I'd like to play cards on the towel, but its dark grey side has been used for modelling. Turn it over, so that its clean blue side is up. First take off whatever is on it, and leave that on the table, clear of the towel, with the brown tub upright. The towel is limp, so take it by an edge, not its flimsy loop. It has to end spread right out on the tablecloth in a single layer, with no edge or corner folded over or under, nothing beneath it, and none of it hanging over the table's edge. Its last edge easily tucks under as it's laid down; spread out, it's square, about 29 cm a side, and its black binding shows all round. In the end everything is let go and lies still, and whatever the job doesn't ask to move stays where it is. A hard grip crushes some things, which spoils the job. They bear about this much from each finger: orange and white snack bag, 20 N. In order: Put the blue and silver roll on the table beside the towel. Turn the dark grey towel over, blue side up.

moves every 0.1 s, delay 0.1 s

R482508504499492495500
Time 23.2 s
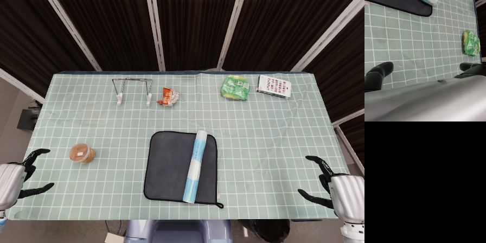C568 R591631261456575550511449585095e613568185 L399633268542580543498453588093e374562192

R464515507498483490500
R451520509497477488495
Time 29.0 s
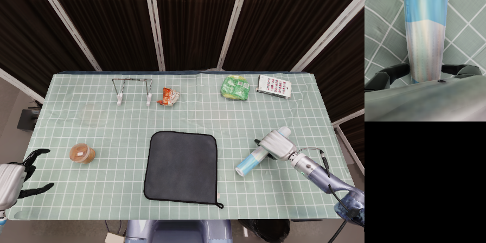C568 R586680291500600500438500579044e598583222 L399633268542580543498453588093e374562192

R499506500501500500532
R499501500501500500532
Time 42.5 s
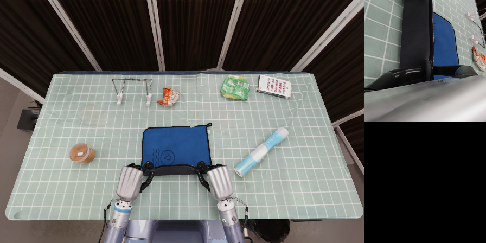C568 R515668270429556542500440580008e569622201 L473668269571557541500441581009e416619201

hold
L499500502e501499505
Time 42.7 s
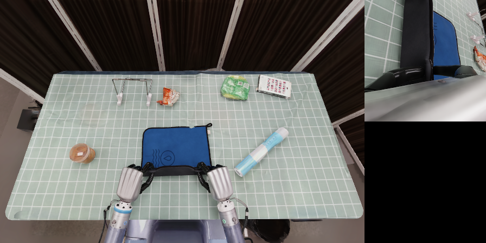C568 R515668270429557542500441580008e569622201 L473668269571557541500441581009e416620201

L499500502e501499505
hold
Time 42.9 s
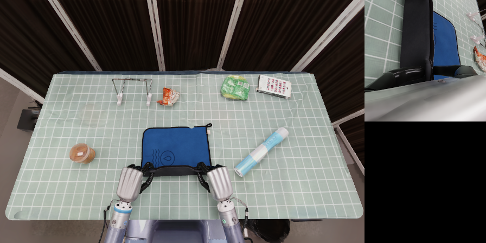C568 R515668270429556542500441580008e569622201 L473668269571557542500441581009e416620201

hold
hold
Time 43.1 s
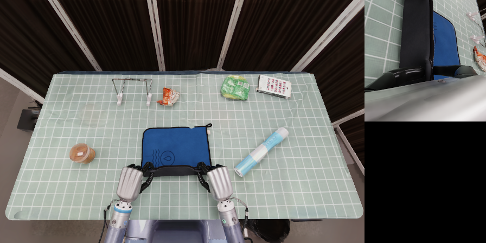C568 R515668270429556542500441580008e569622201 L473668269571557542500441581009e416620201

hold
hold
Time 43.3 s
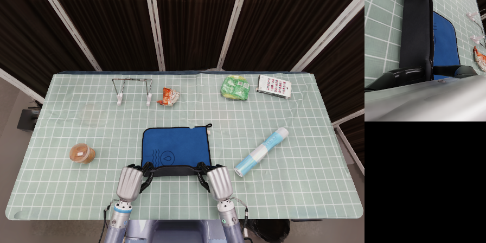C568 R515668270429556542500441580008e569622201 L473668269571557542500441581009e416620201

hold
hold
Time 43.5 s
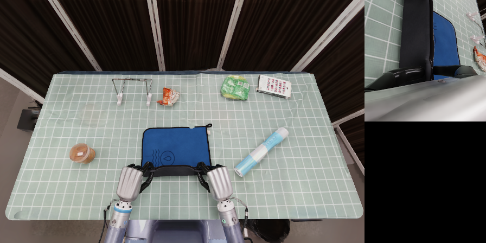C568 R515668270429556542500441580008e569622201 L473668269571557542500441581009e416620201

R500500500499501500525 L500500500499500500495
R500500500499501499525
